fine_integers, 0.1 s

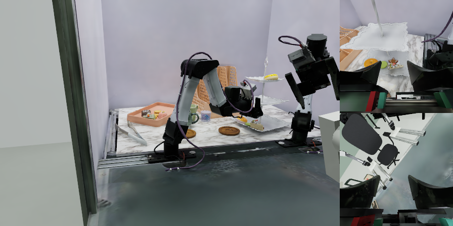R -282 -91 297, -76 56 -34, 65 61 -45, 88. L 179 -171 116, 35 -94 -6, -94 -35 0, 80. Camera -875 492 478, 93 -19 -30, -20 -98 0
-28236,-9067,29742,-10326,-16128,-933,8820,17915,-17148,11621,15202,-10538,14246,8032

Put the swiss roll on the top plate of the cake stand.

-28212,-9061,29746,-10321,-16129,-923,8820,16347,-11283,12292,15772,-10590,14097,8128
